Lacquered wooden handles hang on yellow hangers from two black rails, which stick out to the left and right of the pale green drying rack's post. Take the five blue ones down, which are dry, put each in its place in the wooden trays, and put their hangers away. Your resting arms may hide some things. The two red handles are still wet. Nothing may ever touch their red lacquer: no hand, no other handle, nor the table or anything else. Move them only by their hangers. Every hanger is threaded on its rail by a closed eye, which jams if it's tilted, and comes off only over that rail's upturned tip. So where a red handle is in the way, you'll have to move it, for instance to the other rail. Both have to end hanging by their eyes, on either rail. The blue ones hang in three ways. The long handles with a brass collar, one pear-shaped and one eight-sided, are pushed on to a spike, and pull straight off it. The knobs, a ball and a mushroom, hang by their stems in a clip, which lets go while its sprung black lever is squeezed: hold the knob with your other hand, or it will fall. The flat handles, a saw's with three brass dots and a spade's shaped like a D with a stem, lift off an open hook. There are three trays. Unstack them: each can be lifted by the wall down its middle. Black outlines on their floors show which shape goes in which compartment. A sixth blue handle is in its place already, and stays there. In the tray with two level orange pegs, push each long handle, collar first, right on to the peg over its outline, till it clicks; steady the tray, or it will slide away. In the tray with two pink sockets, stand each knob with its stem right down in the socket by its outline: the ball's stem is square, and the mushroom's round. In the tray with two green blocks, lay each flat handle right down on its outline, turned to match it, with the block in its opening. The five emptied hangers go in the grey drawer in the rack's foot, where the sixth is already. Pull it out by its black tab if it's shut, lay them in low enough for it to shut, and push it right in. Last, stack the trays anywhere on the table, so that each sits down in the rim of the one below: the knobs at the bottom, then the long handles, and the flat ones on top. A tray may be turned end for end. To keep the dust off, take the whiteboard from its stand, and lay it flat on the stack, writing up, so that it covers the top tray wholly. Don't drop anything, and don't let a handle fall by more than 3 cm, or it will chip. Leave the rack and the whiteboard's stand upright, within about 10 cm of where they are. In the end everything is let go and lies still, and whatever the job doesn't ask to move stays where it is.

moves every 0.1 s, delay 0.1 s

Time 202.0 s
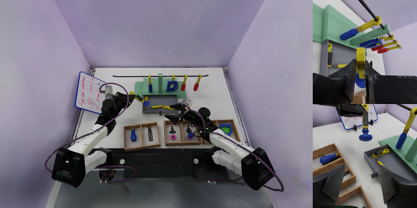C559 R514685350410502544544500590063 L462683376537514592556417490015

L533507482491504470490
L522508488492502478490
L518507490493501480490
L515506492494500482490
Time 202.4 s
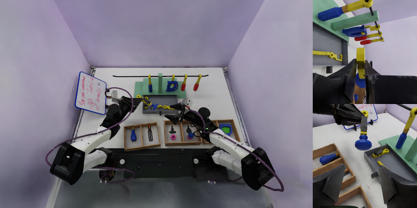C559 R514685350410502544544500590063 L474684371548508588530405493015

L516508491494500483490
L515510491494501486490
L510508492495500488490
L507507494496499489490
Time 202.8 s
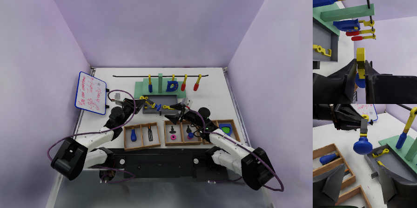C559 R514685350410502544544500590063 L479684368550504586516401496015

L507508494495499491490
L507510494495500492490
L507511494495500492490
L506512493495500492490
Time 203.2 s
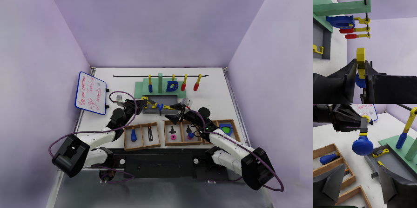C559 R514685350410502544544500590063 L482683367551500586507400496015

L505513494495499495490
L502511495496499497490
L499509497497498498490
L498510498496498499490
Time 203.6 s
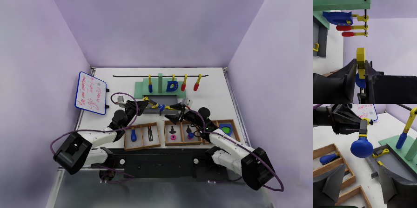C559 R514685350410502544544500590063 L483683366552499585502400497015

L499512498496499500490
L499514497496499500490
L499513497496499501490
L500510498497500501490
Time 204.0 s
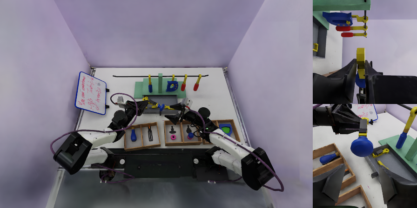C559 R514685350410502544544500590063 L483684366551499586501400499015

L500504500
L500502501
L500502501
L500502501
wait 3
R493499504
R486499507500501501500
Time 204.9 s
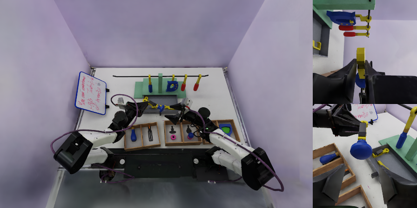C559 R514685350410502544544501590063 L483686366551501586501400500015

R487498507
R485489509503502503500
R487480512505503505500
R486473513507503506500
